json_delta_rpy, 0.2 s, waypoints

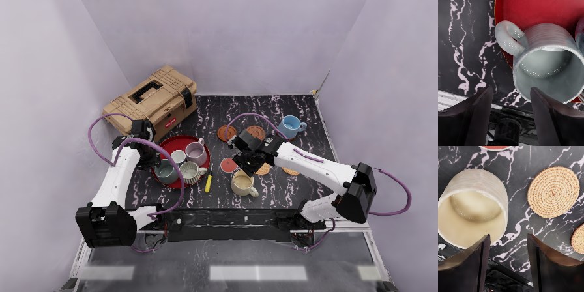R 191 -93 131, 30 16 -94, 70 -71 10, 42. L 209 336 128, 28 17 -95, 25 -96 -10, 42. Camera -126 23 852, 51 2 -86, 0 -100 -3

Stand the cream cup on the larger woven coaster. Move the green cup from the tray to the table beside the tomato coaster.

{"right": {"position": {"x": -1.6, "y": 2.7, "z": -6.4}, "rotation": {"roll": 0.4, "pitch": 0.0, "yaw": 1.9}}, "left": {"position": {"x": 1.4, "y": -2.6, "z": -7.2}, "rotation": {"roll": 0.0, "pitch": -0.8, "yaw": 0.8}}}
